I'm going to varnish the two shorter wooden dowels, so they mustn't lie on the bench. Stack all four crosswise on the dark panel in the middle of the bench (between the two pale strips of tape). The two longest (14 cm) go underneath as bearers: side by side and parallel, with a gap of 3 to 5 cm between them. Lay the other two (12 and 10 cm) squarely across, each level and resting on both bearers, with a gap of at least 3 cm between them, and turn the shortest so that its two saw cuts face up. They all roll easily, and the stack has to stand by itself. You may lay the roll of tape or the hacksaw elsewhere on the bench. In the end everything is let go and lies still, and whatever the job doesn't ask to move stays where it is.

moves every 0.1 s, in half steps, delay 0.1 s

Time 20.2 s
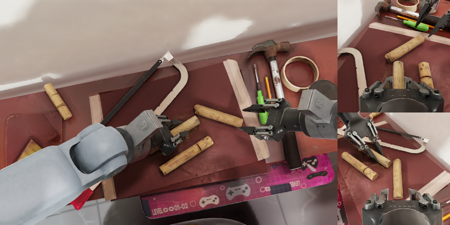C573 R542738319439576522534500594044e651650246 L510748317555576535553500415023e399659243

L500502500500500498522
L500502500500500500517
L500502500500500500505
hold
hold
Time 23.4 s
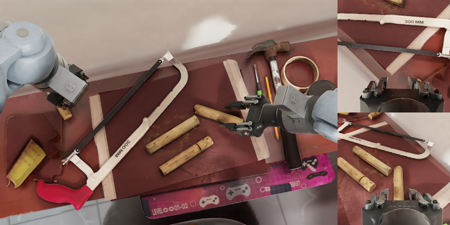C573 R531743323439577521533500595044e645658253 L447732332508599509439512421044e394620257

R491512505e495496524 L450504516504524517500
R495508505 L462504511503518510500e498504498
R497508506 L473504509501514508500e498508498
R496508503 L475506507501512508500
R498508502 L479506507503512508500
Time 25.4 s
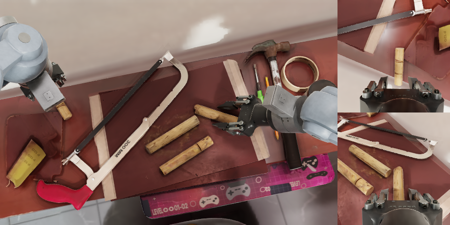C573 R528747324439577521533500595044e643659258 L431735337491599513418500443044e395619258

R500500500498500500468
R500500500498500500468
R500500498500500500478
R498500498500500500490
R499500496500498500490
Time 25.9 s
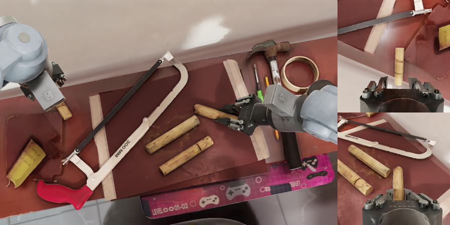C573 R528747324440577521533500594023e643659259 L431735337491599513418500443044e395619258

R500500498500498500490
hold
hold
R500490500 L500506498
R500480500500502500490 L500512496500502502500
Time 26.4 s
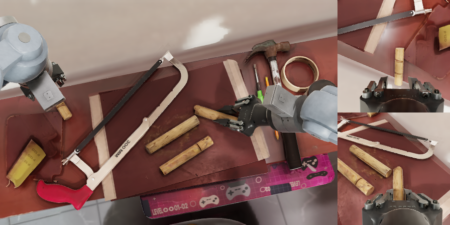C573 R528747324439577520532500595023e643659258 L431735337491599513418500443044e395619258

R494464497499508508490 L501518492
R488456497500514514490 L503518492
R484466486498522516490 L501518492
R475474477496526518490 L501520494
R471480470494526517490 L501524494
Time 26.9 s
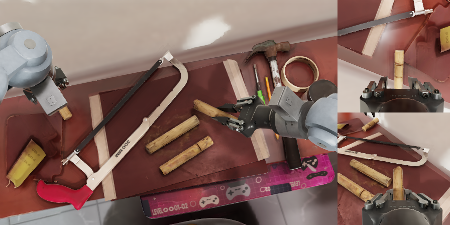C573 R526740323436571528544505589023e645658254 L431739336491599513417500444044e395620259

R469482472492528515490e501512476 L499526494502500500500
R465484472491530511490e492522481 L499526494
R464486467489530507490 L499526492
R464490465488528502490 L497522496
R469490474490524501490 L496518500
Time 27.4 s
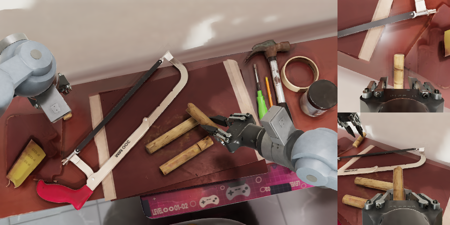C573 R519737317440569541567515573023e644663248 L432745335491599514417500445044e396623259

R476490481494518501490 L496514500
R482496486494516499490e481522508 L498512500
R485502488492516497490e480520516 L498510500
R483498492494512497490 L498510500
R485498492496510498490 L496510500
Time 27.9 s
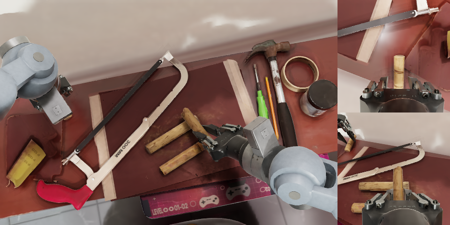C573 R515737313449573545579518559023e638671247 L431747335491599514417500445044e396624260

R491498495498506500490 L498506500
R493502491496504500490e495498522 L498508502
R495506493496506498490e494496530 L498510502e500514498
R494502499498506498490 L496512500e500516498
R494500499 L496508498
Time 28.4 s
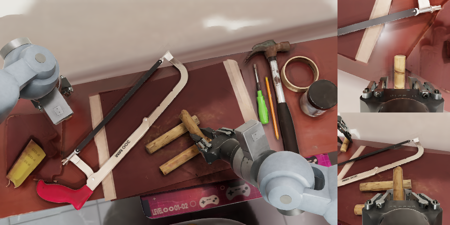C573 R514738312454576547583517553023e635674250 L431749335491599514417500445044e397626260

L494502499
L496502500
L496502500
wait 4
R498502502
R498506502
R498510502502502500490
R498510502e498496518
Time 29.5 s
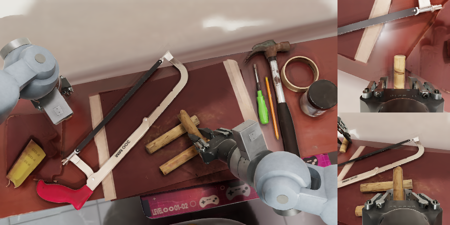C573 R513738312454576547583518552023e634675250 L431750335491599514417500444044e397626260

R497514496e499494522
R500512502500502498490
R502510500
R498508498
R500508496e502492512
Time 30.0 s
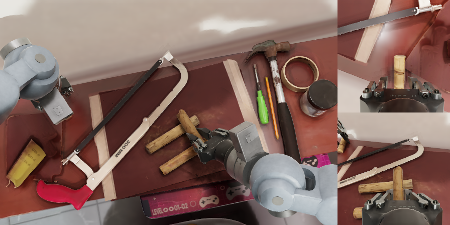C573 R513740313455575548584517551023e633675253 L431750335491599514417500444044e397626260

R500508496e504490515
R504508499
R504510497
R503510494
R503510494
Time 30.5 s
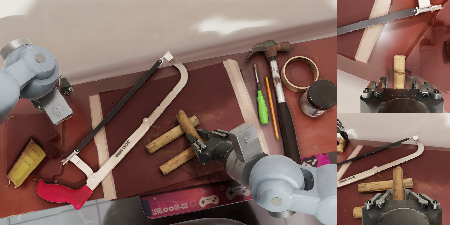C573 R512741313455575548584518551023e633674254 L431750335491599514417500444044e397626260

R505512493
R500500500500500500490
hold
hold
hold
R500502498500500500522 L498502498500500500467
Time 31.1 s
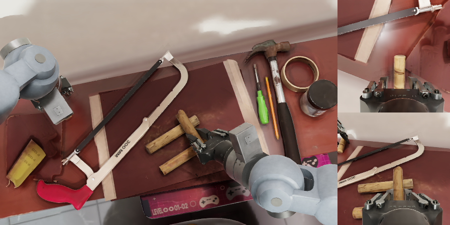C573 R512741313455575549584518551023e633674254 L431750335491599514417500444044e397626260

R500502500500500500522 L498502498500500500467
R500500500500500500517 L500502498500500500476
R500500500500500500505 L502500498500502500490
L502500498500500500490
L502500498500500500490
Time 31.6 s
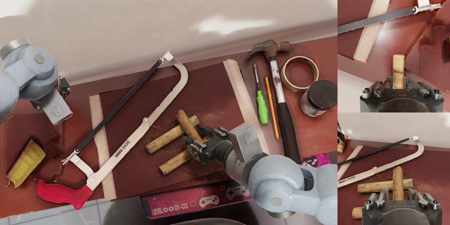C573 R512741313455575549584518551043e633674254 L431750335491598515417500444022e396626260

hold
R504486499
R506472497
R514450498500498500500 L502492498
R521434497502496498500 L504482497
R516446502 L500480500
R520452498502492498500 L512470499
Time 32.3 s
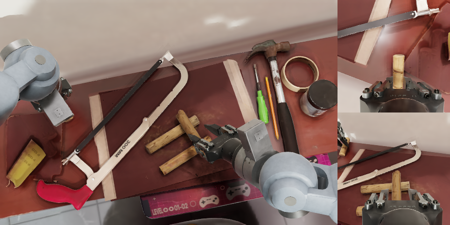C573 R515732312455575548584517552043e638668255 L432749334491599514417500445022e396626260

R535450496501488494500e538438517 L527460491502500498490
R544440503503488492500e544422518 L548464486505502495490
R543444497503486492500 L555474481505502495490
R545450497503486492500 L561482475503502494490
R544452499503486494500 L561482475505502495490
